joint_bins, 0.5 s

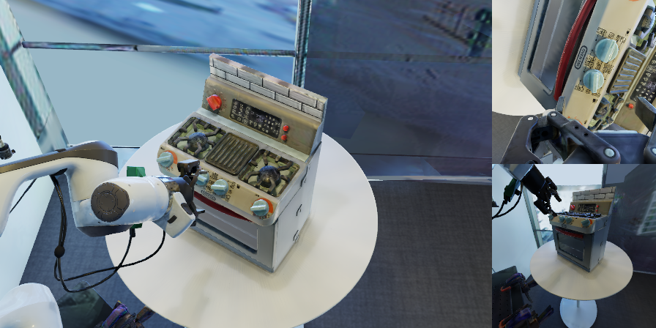R joints -23 -44 30 -161 65 156 16, 472 20 416, 70 11 -70, 60 44 67, 88. Camera 21 -526 1338, 48 44 -76, 67 -74 0

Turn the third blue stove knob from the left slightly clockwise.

129 127 128 128 127 128 129 255
